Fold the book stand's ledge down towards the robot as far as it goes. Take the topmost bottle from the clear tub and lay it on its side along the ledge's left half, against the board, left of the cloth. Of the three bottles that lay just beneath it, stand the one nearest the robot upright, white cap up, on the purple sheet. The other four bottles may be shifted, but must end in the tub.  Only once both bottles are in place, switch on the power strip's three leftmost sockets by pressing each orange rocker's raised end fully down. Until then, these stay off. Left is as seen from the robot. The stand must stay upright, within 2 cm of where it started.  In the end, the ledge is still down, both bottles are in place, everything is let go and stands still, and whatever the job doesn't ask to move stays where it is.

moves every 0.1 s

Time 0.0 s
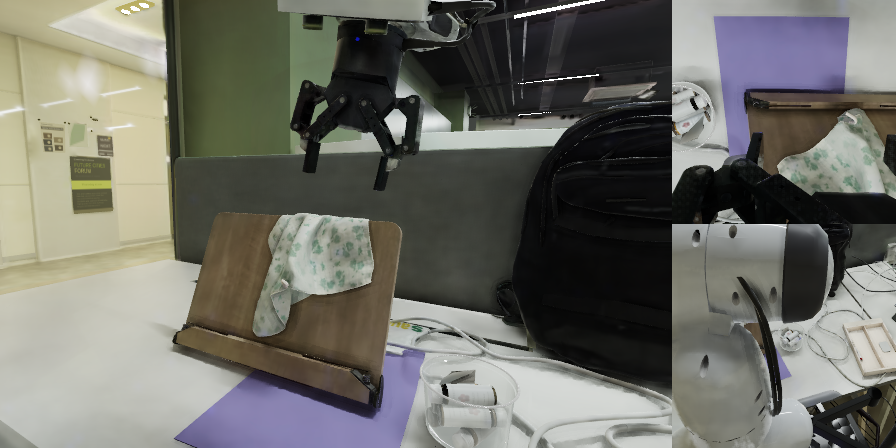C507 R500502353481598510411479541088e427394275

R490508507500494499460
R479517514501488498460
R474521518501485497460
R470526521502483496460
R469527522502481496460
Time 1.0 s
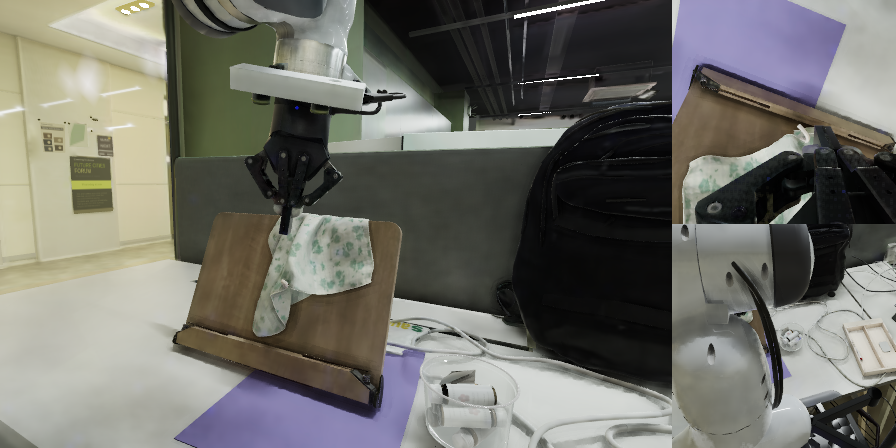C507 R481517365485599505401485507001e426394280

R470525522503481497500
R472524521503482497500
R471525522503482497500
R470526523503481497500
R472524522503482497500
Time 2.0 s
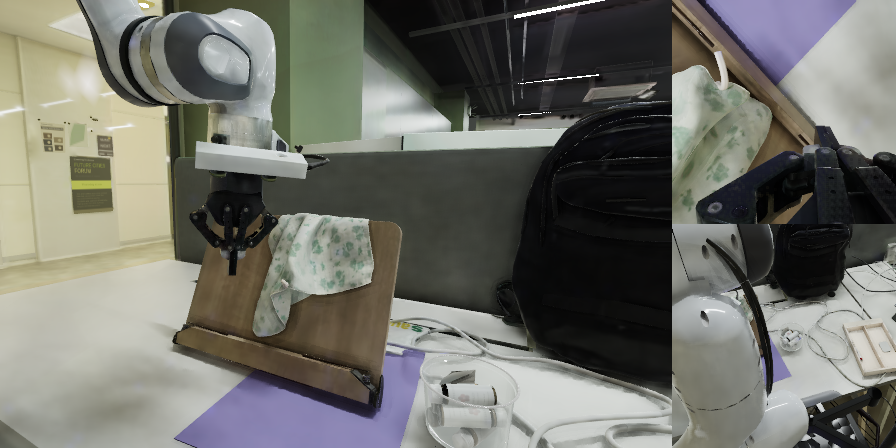C507 R459535380491600503407493463000e425397294

R474523521503483497500
R477521519505481495500
R482518517506480492500
R486515514508478490500
R487514511509477488500
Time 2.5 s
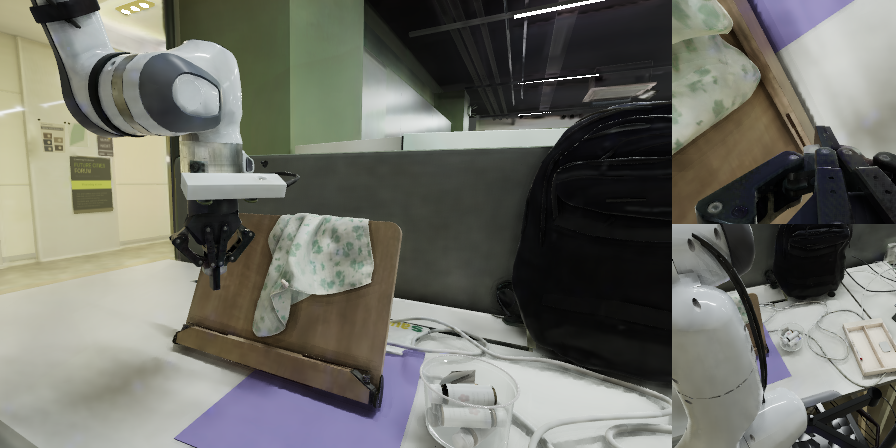C507 R451543386498600508418503442000e424400300

R488512508509477487500
R489511507509477487500
R490511507510477487500
R492511507510478487500
R495517509510480487500
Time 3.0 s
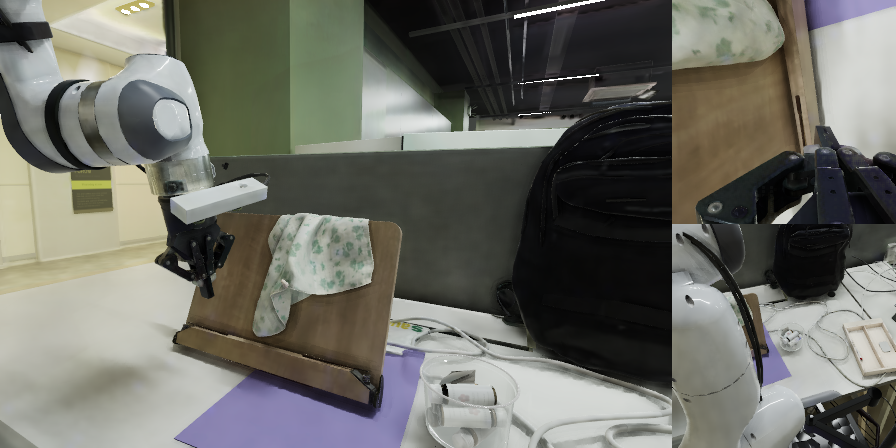C507 R447548389511597521441523423000e422401304

R495520511509482488500
R496518511507487491500
R499518511504492495500
R502515512503497497500
R505512513
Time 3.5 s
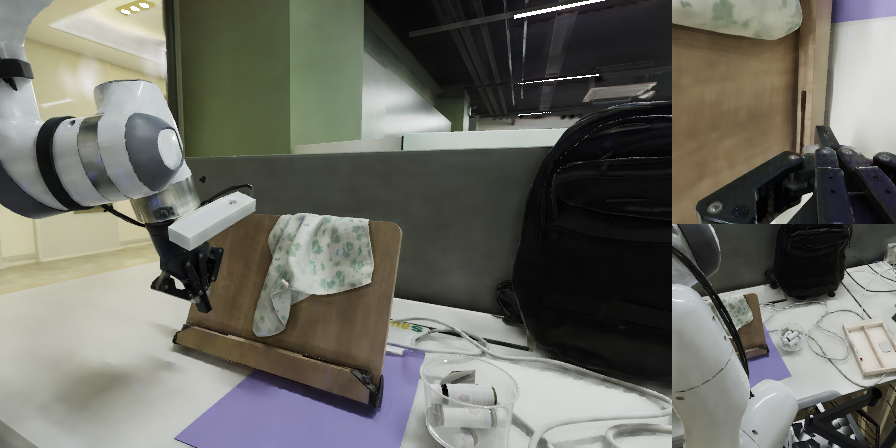C507 R445554391515595529455532417000e418405312

R507509514
R506509514
R505508513
R505508513
R504508513
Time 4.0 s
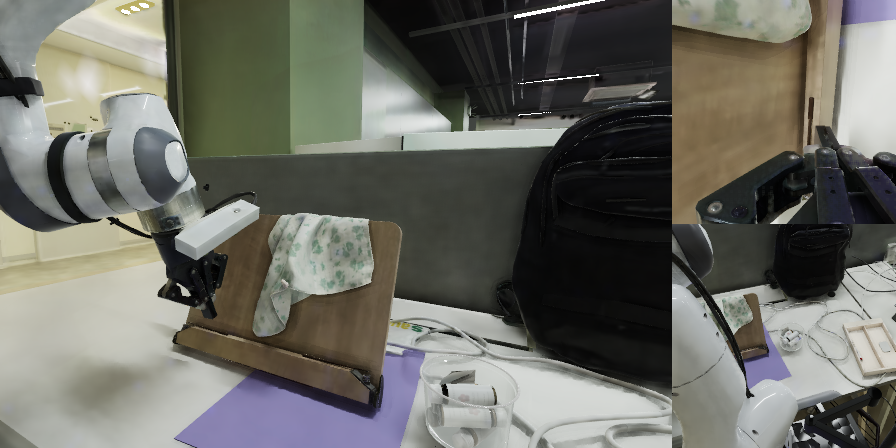C507 R447558393516594529456533417000e417408316

R504506511
R503504510
R502502509
R501500508
R501499508
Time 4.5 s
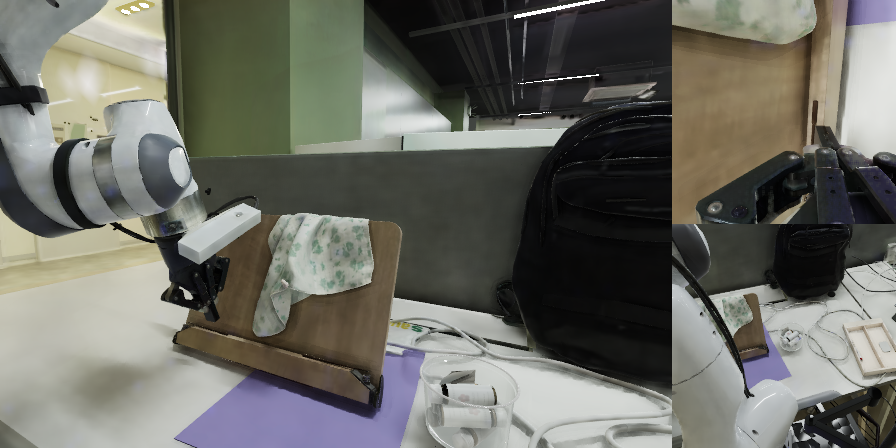C507 R447559394517594529456534417000e417409318

R501499507
R501500506
R501501504
R500501502
hold
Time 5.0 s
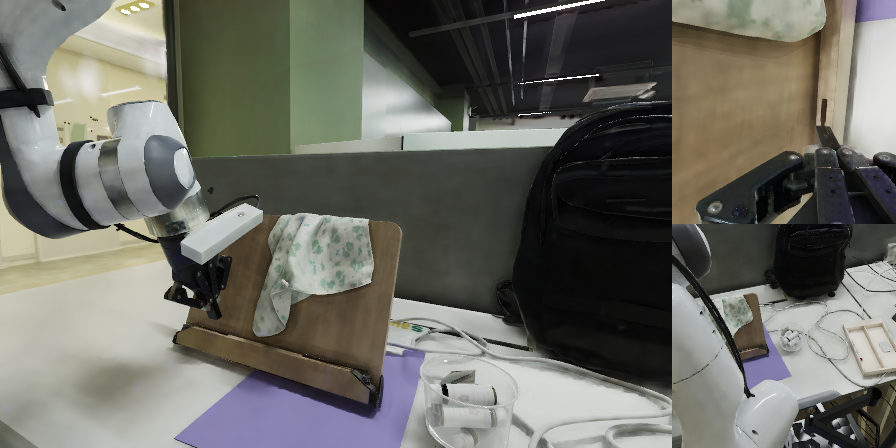C507 R448559396516594530455535418000e418410319

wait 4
R501505502
R503510505500499500500
R504514506
R505517506
R504514505
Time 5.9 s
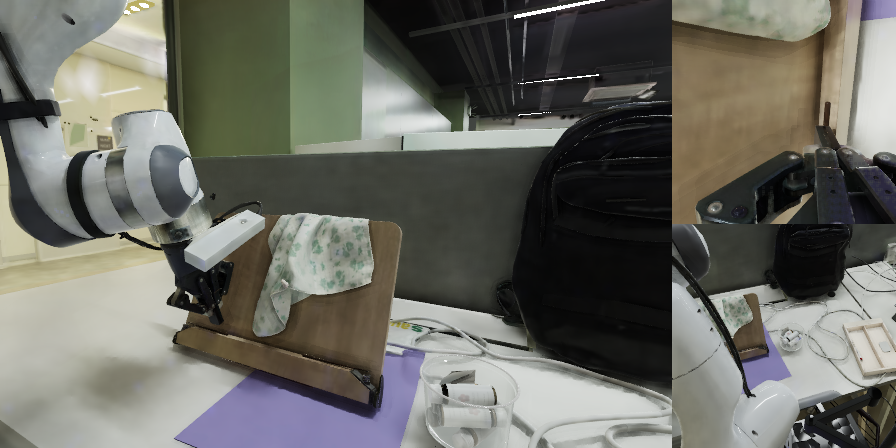C507 R448562397516594530455534417000e419412321

R503512504
R501510503
R501509503
R501509502
R501509502
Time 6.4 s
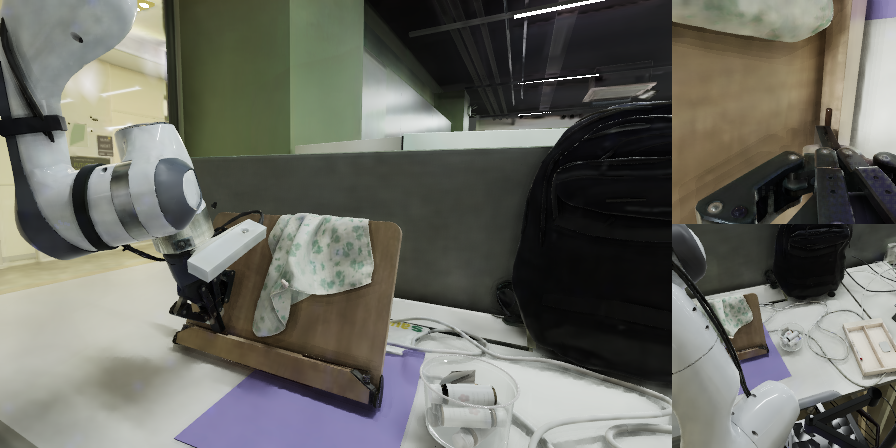C507 R449565398516594531456535417000e419415325

R501510502
R501508501
R501508499
R501508498
R500508497
R500508497
R500508497
R500508497
R500508497
R500508497
R500508497
R500508497
R500508497
R500508497
R498505493
R496503488
R494503485
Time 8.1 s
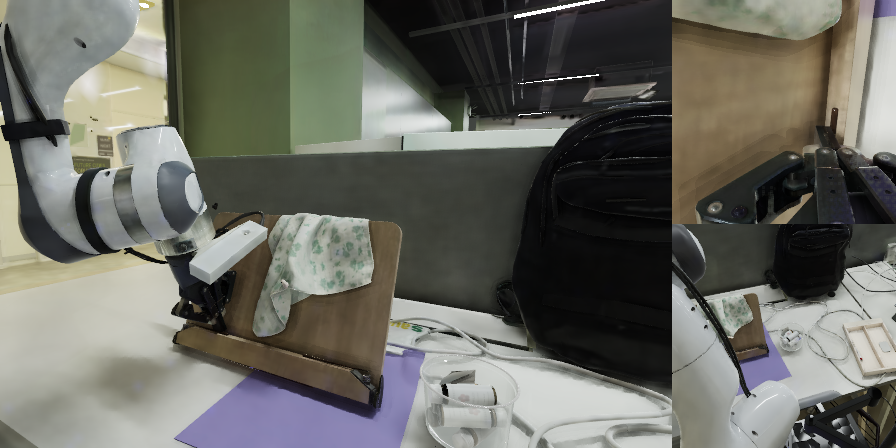C507 R449566399516594532456535417000e419416326

R492504481
R491504478
R490505475
R490505474497501500500
R490506473496501500500
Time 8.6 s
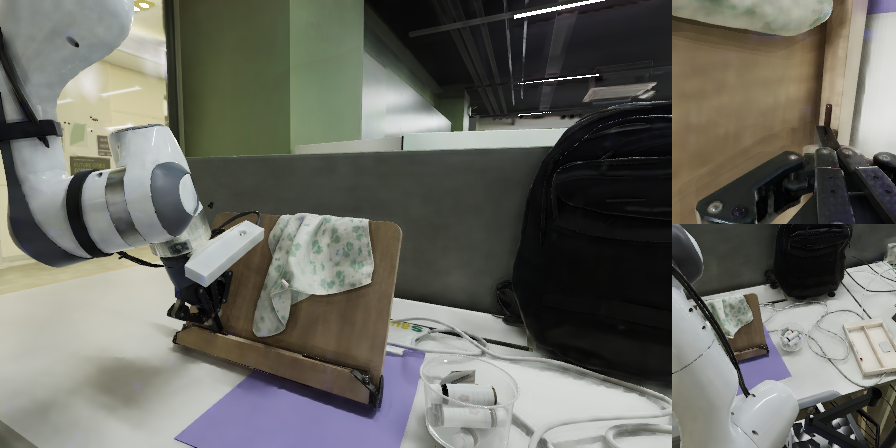C507 R448565397516593534457537418000e417416325

R491505474496501500500
R492503475496501500500
R493500478496501500500
R496496482496501500500
R498492486496502499500
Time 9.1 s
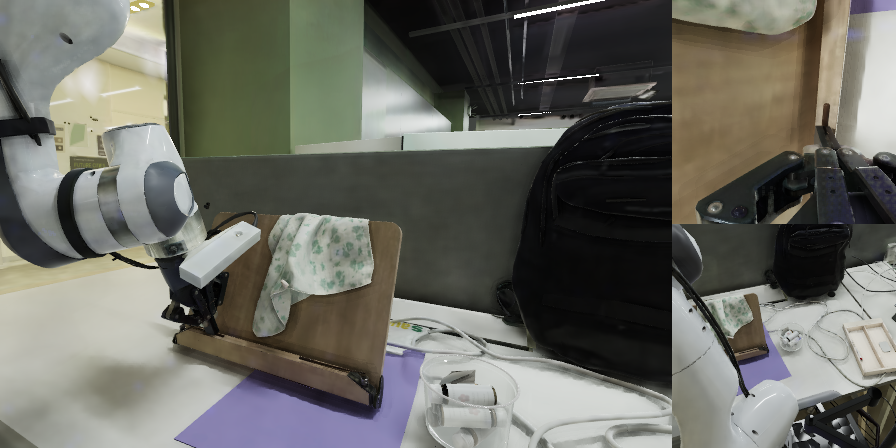C507 R446566395515593533457536418000e417415325

R500488490496502499500
R502485495497501499500
R504483500
R506485505
R508489508
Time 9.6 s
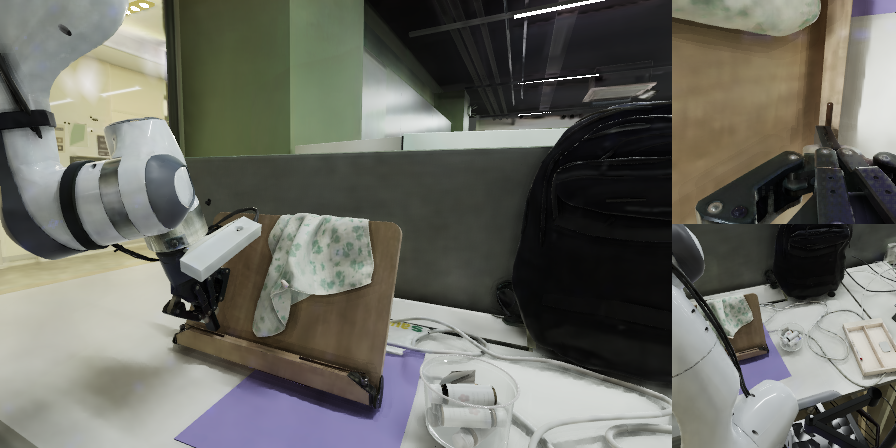C507 R447564396516593532456536418000e417414323

R508495508
R507500506
R505504503
R503508500
R502510499
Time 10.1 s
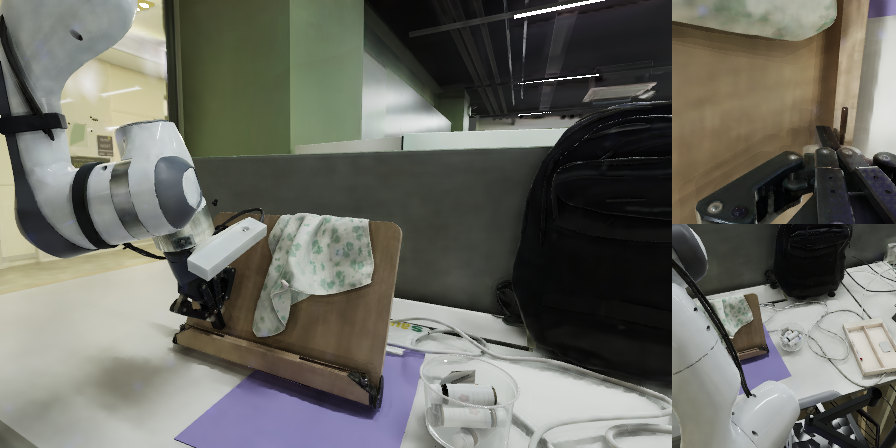C507 R449565398516594531455535418000e419415324

R501510498
R501507499
R501505498
R500504496
R499504495
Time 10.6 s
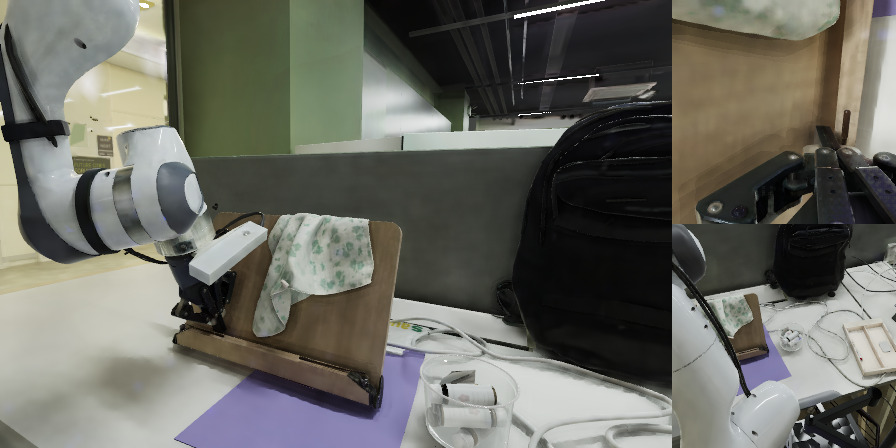C507 R449566398516594532456535418000e419416326

R498503493
R497503491
R496503488
R494503485
R492503481
R491504479
R491505477
R491506477
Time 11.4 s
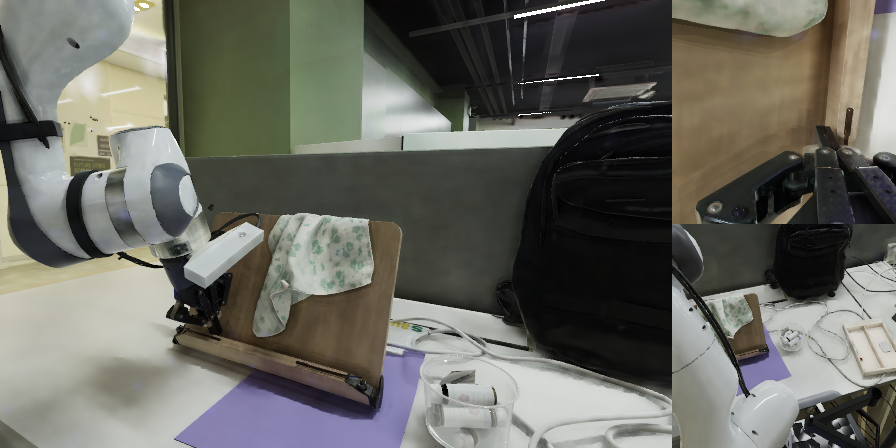C507 R447567396515593532456536417000e418416326

R492506478
R494505481
R497504486
R499503489
R499504489
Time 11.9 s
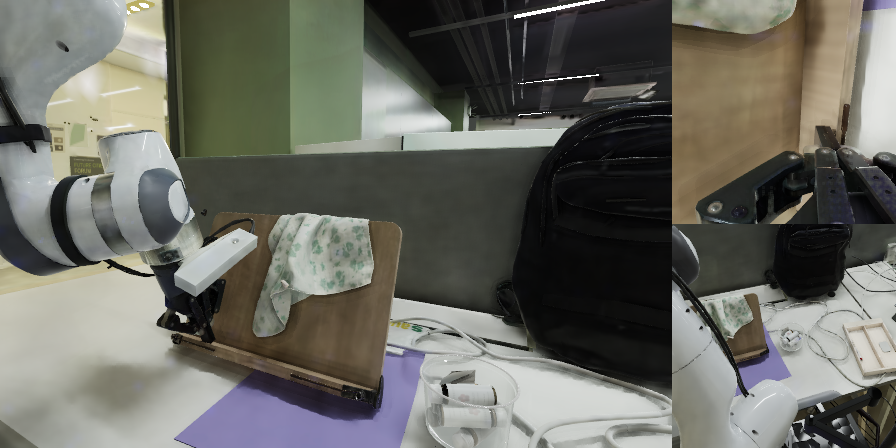C507 R445568393515594532456535417000e416416326

R499506489
R499506489
R499506488
R499505488
R499505488
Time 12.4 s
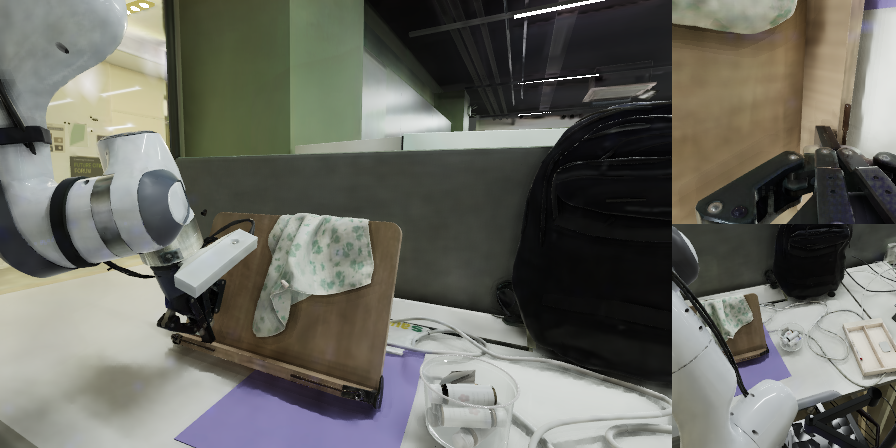C507 R445568394515593532456536417000e416417327

R499505488
R499505488
R499505488
R499505488
R499505488
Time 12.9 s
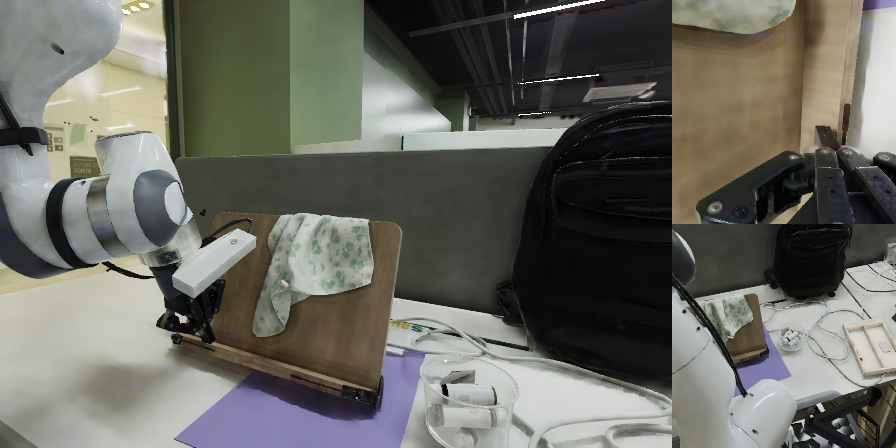C507 R445568394516593533456536418000e415417327

R499505488
R499505488
R499505488
R499505488
R496492486497500500540
R494478484497500500540
R500464476495499500537
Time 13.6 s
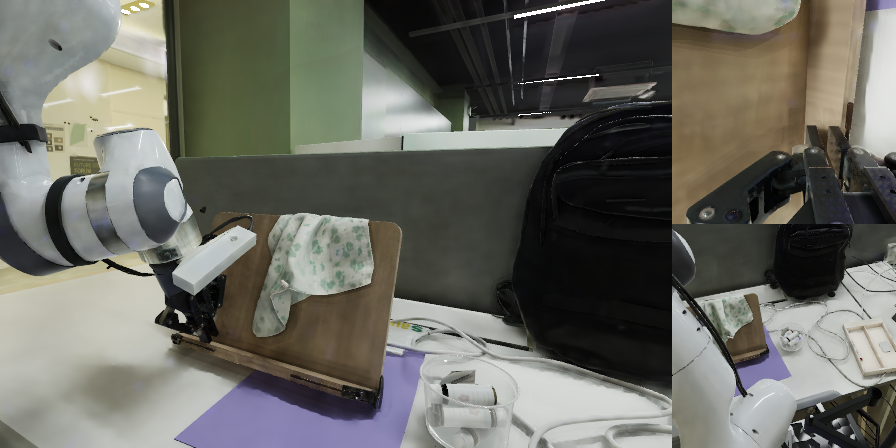C507 R446567393516593532456536418018e415415325

R505454467492497500527
R517451465491495500516
R528450467491493500507
R536452468491492500500
R529461476493493500500
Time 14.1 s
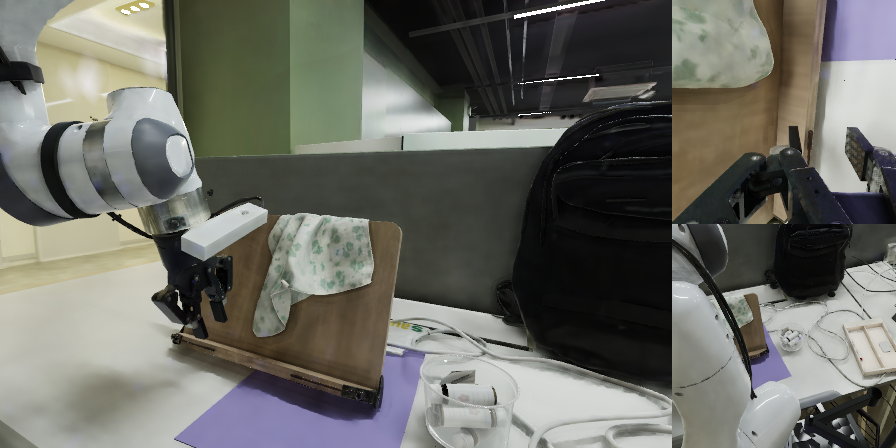C507 R452557382515597521459525413040e422405311

R530465477494492499500
R530468477494491499500
R534470474493491500500
R528473480495493500500
R531474480495493500500
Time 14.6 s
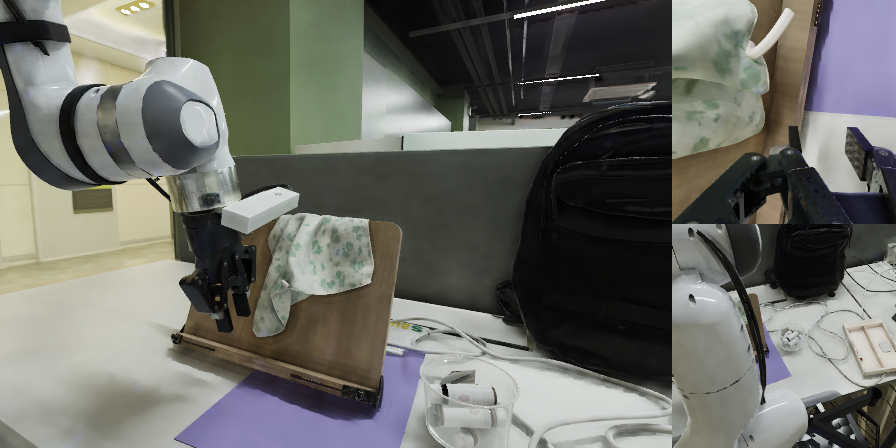C507 R464552373514598513465517408040e427400301

R533476478495492501500
R538477476495491502500
R532478481497493501500
R534479483498493501500
R536481483498493502500
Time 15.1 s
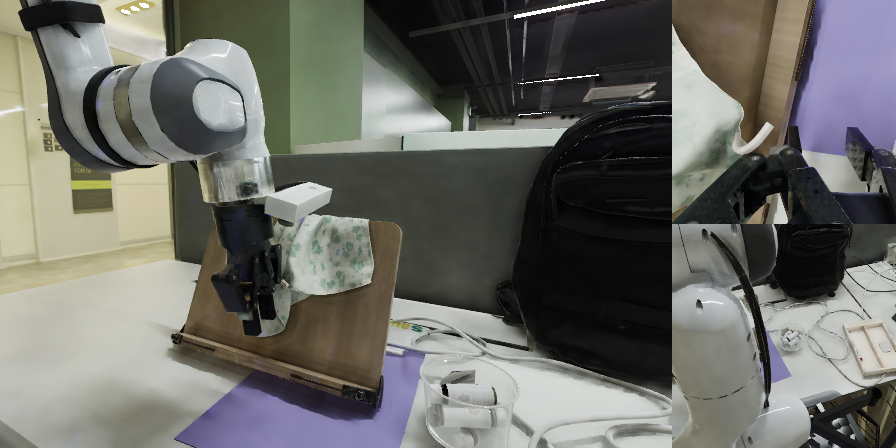C507 R475549364511599508471511405040e430399296

R541483481497492503500
R535483487498493502500
R537483487498493502500
R539484487498493503500
R544485484497492503500
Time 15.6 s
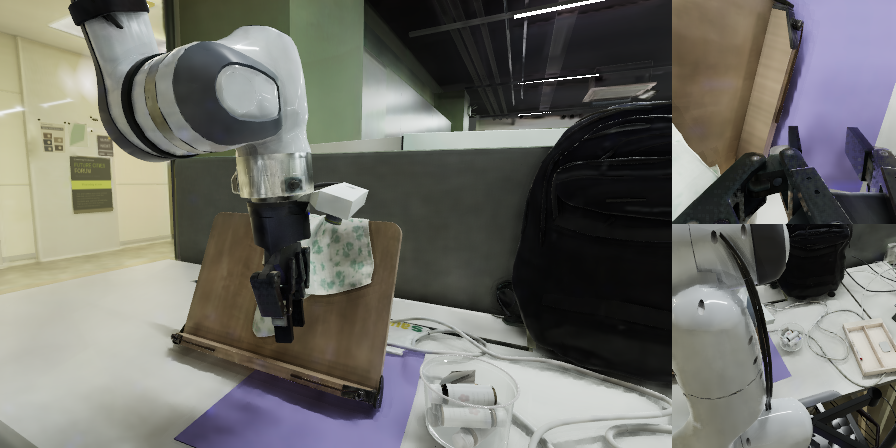C507 R487548357508600504478506403040e433399294

R539486488498493502500
R542488488498493502500
R544490488498493503500
R549491487498493503500
R541491491499494503500
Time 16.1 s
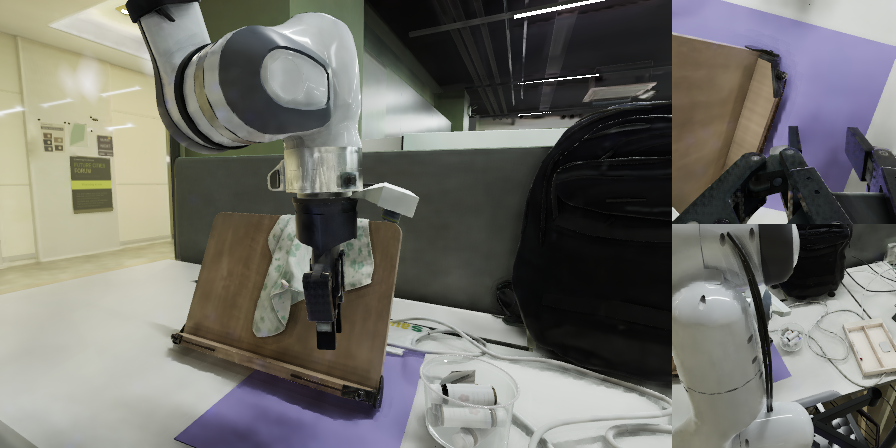C507 R500547350504600501484502401040e437400294

R544494494499494502500
R546495497499494502500
R550496498499494502500
R555498500499494503500
R556499503500494502500
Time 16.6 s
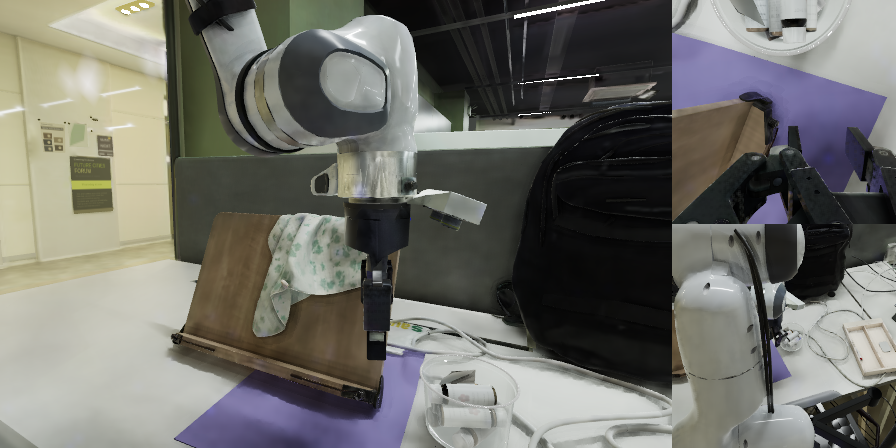C507 R514549347502600500489500401040e443403298

R553500505500495502500
R541498506501496502500
R535497507501496502500
R531495508501496502500
R529493508501496501500
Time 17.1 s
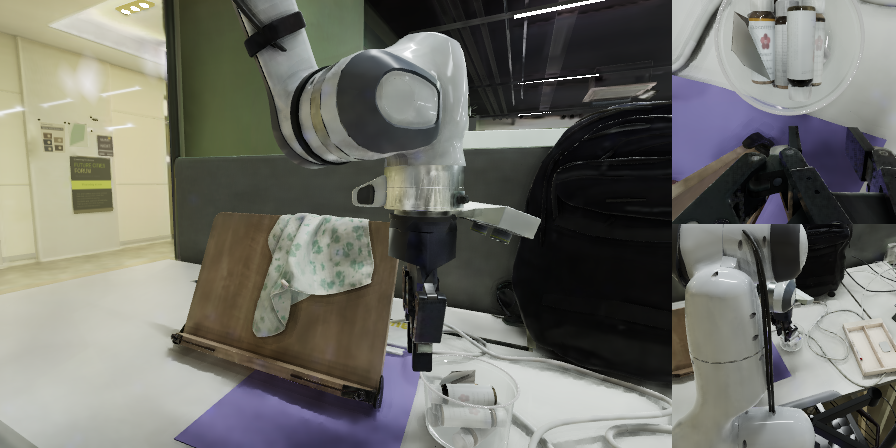C507 R525552348501600499493499400040e450408302

R527492508501497501500
R524491507502497501500
R521491506502497501500
R520490505502498502500
R519490505502498502500e512503492
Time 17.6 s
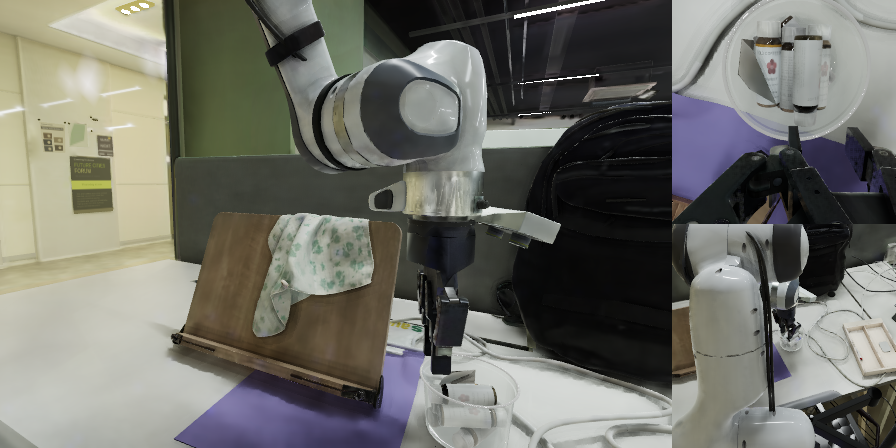C507 R530553348501600498494498400040e454411304

R519490505502498502500e513503491
R518489505502497501500
R516488503501497500500
R513488502501497500500
R511487503
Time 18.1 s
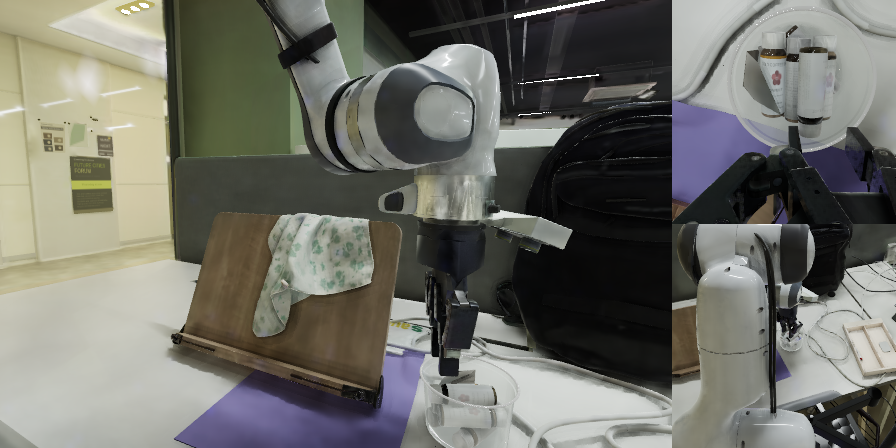C507 R533554349500600500494500400040e456412303

R510487502
R510486502
R509487501
R506490500
R501494499
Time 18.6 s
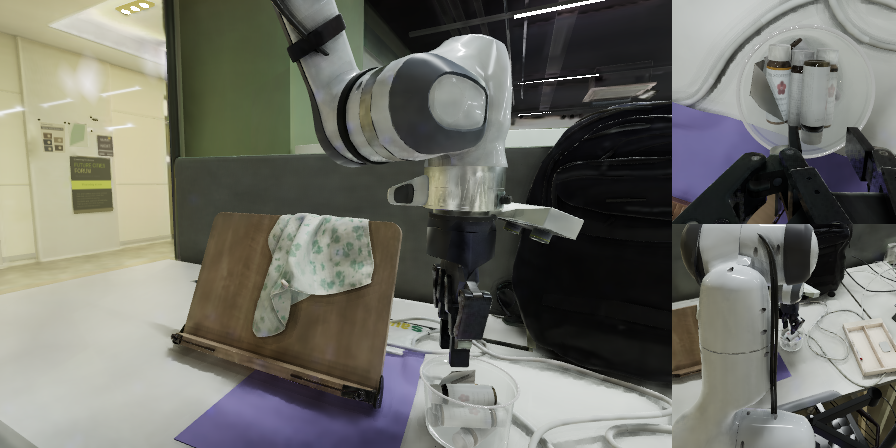C507 R536551350500600500496500400040e457412302

R498496499
R496498499
R496499499
R497499499
R497500498
R497500498
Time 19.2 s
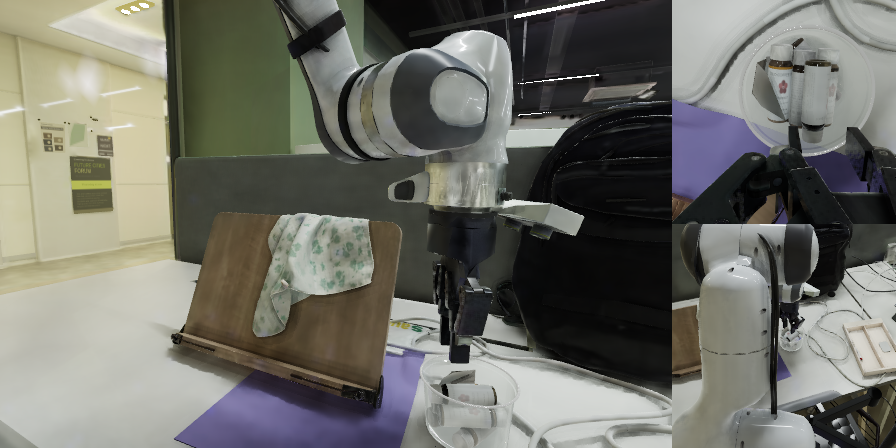C507 R536551350500600500496500400040e457412301

R498500498
R498500499
hold
hold
hold
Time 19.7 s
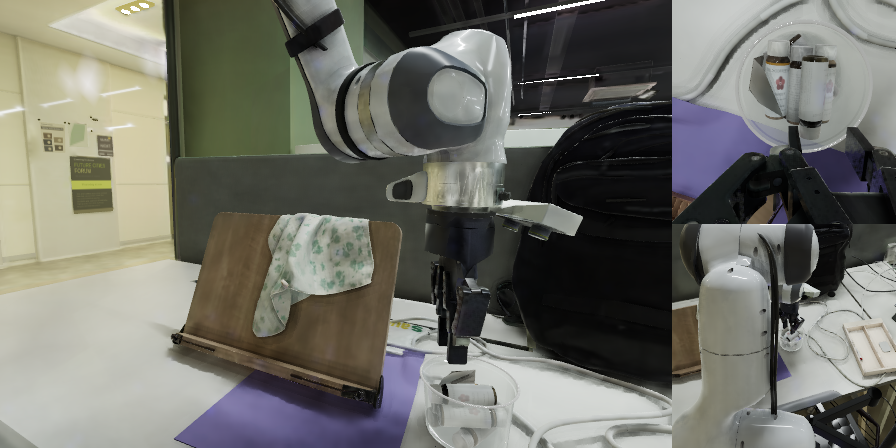C507 R535551350499600500496500400040e457412301

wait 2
R507510501500501500500
R511519501500502500500
R512520501
R514525501500503499500
R516527503500503499500
R516524504500503499500
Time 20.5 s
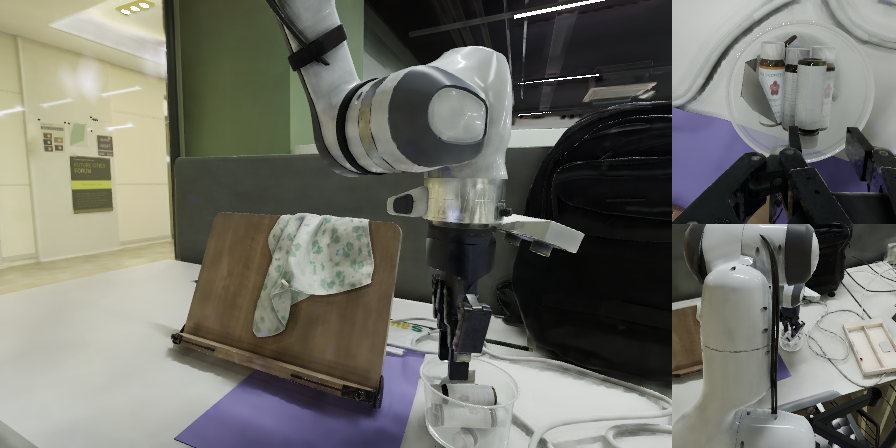C507 R535556348499600499496499400040e459414302

R516523505500503499500e520518505
R515521505501503499500e519517503
R514519505501503499500
R512516505
R511515506
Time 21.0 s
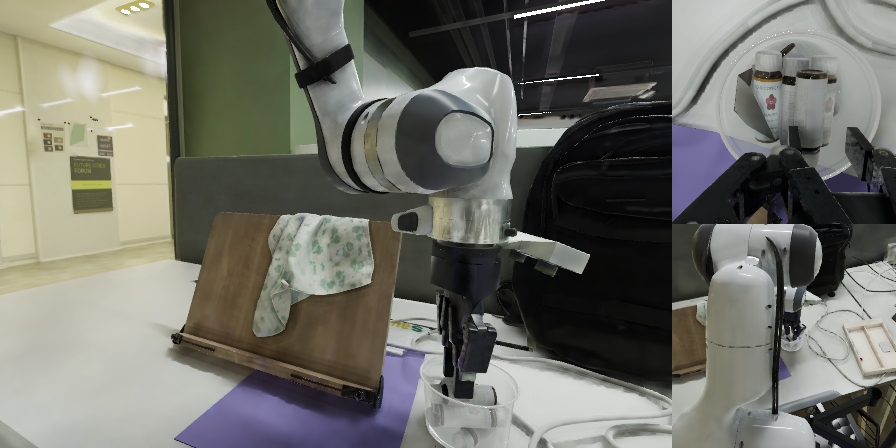C507 R537560348500600499495499400040e462416303

R510516507
R509517508
R509517507
R510514506
R510512505e513511500
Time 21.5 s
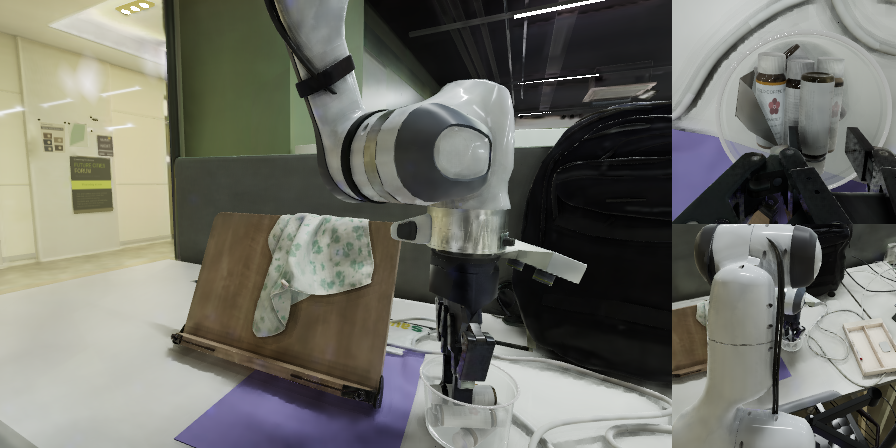C507 R537563348500600500495500400040e463418304

R509510505
R509509505
R509508505
R509508505
R508508505
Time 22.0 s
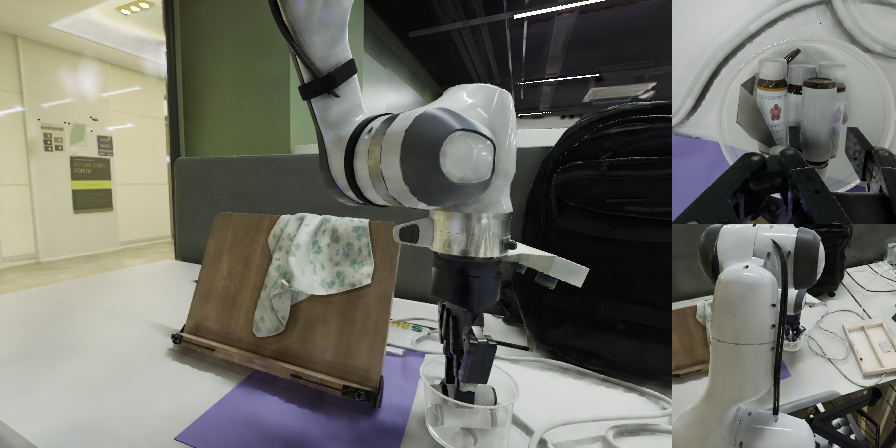C507 R538564349500600500494500400040e465419303

R506506504
R504504503
R501501501
R500498500
R499497499
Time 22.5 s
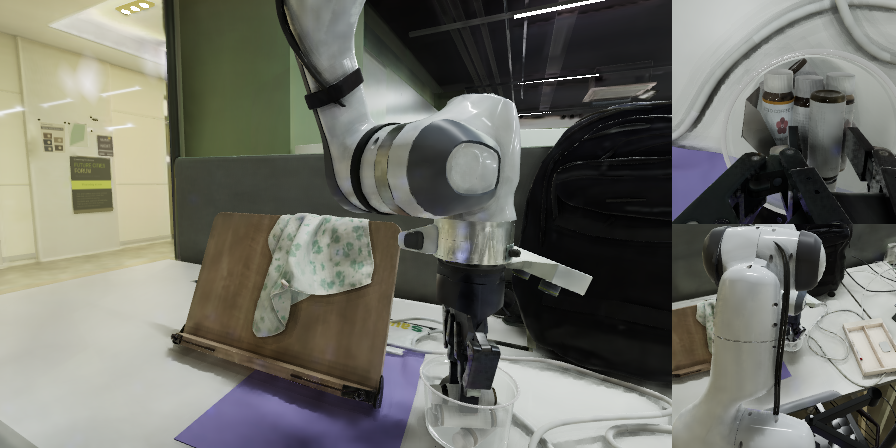C507 R539566350500600500493500400040e467421304

R499497499
R498498499
R498498499
R498498499
R498498499
R498498499
R498498499
R498498499500500501460
R498498499500500501460
R498498499500500501463
R498499498500500501474
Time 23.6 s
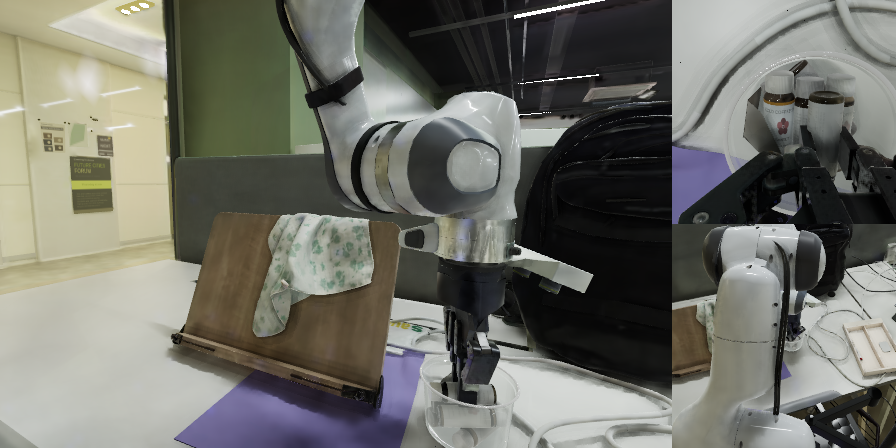C507 R540565350501600500493500400023e466421304

R497499498500500501477
R497499498500500501477
R497499499500500501477
R498499499
hold
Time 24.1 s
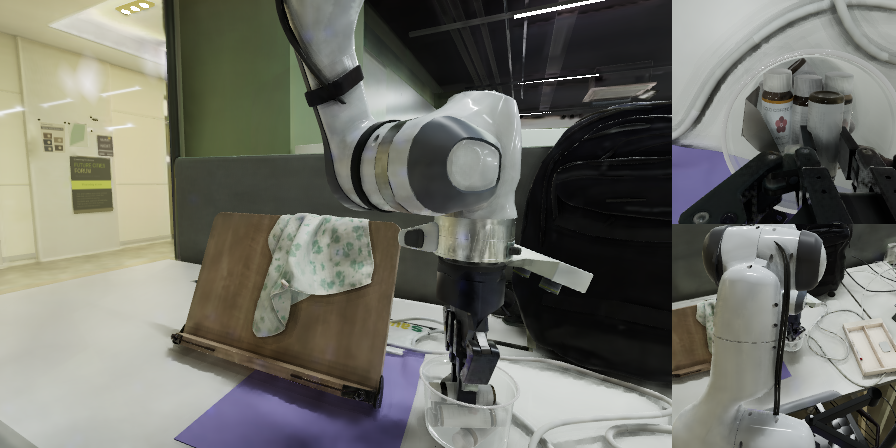C507 R539565350500600500493500400022e466420304

hold
hold
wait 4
R500487501
R501473502
R502459502
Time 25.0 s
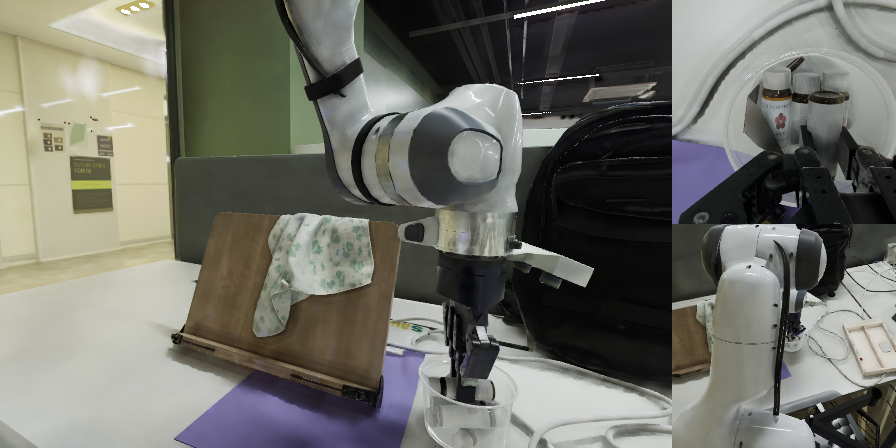C507 R539562350499600500493500400022e465418303

R503451502
R487453500500500497490
R470459497501501495490
R455474496500502494490
R448486496500503493490
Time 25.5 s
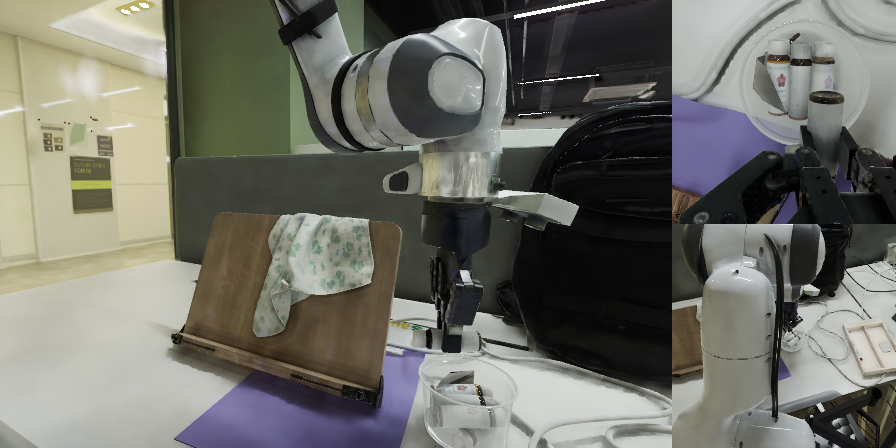C507 R532548350501600501493501400022e455409298

R448494497500503492490
R462498496500503493490
R464500498501503494490
R466501501501504494490
R462502505502505494490
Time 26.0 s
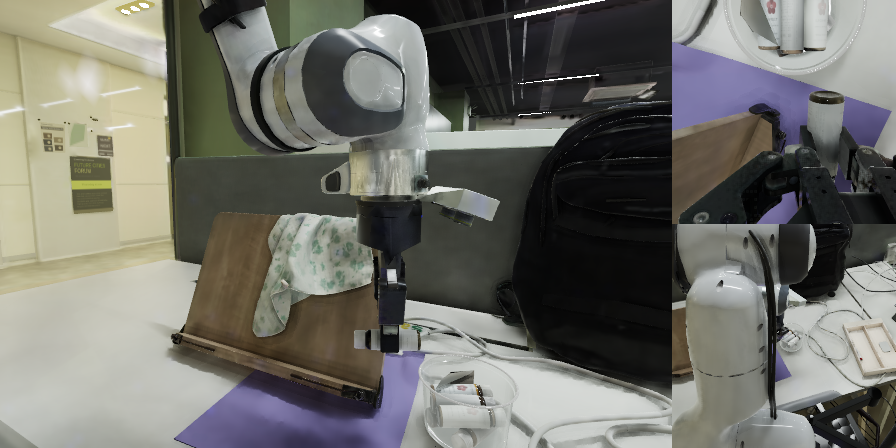C507 R514548349504600501490501400022e446403295

R470501506502504495490
R468501509502505496490
R468502511502506497490
R464503514502506497490
R471503513502505497490
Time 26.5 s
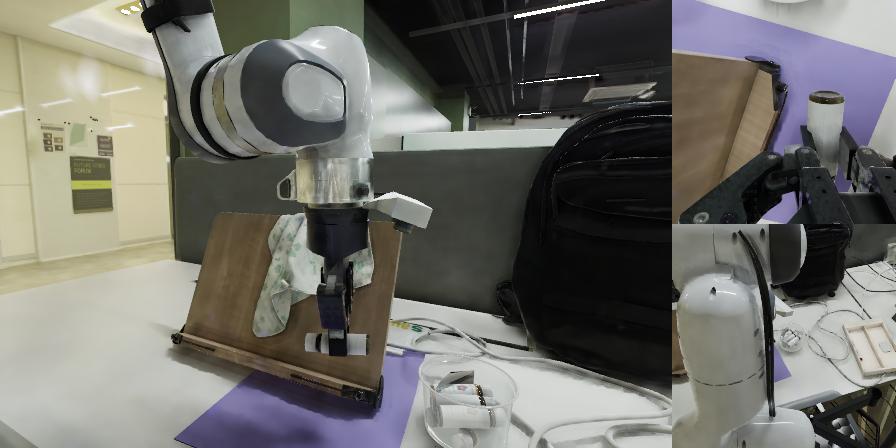C507 R499550351504600501485501401022e440401295

R469503514502505497490
R467503515503505498490
R463504517503506498490
R470503515503505498490
R468503516503506498490
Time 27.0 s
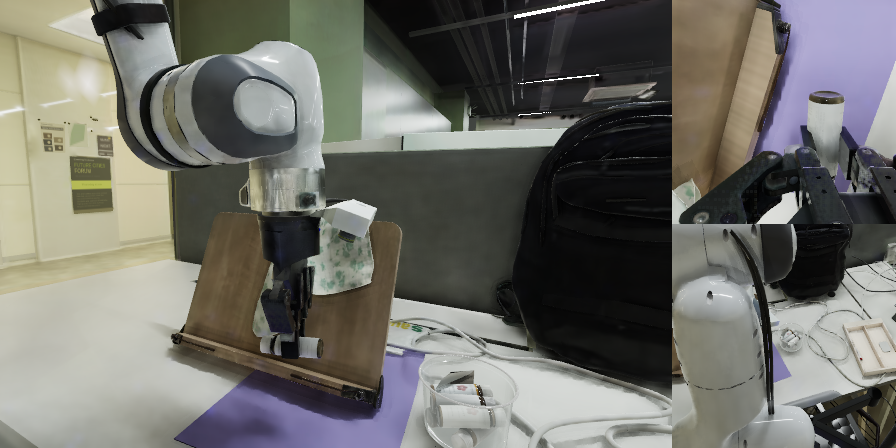C507 R485553354503600501480501402022e437400296

R466503517503506498490
R461504518503507498490
R469503517503505498490
R467503517504505498490
R466504517504506499490
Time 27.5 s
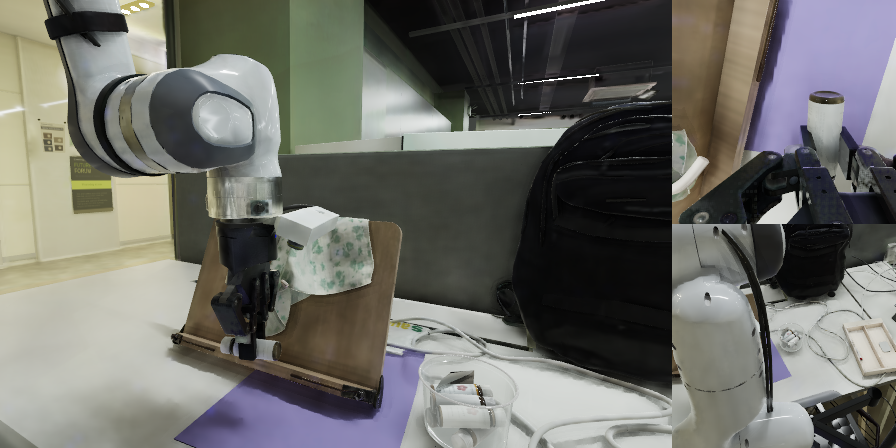C507 R472555358502600501475502403022e433400297

R461505519504506499490
R468503517504506499490
R468502523505506498490
R467501527506507498490
R463500532508508498490
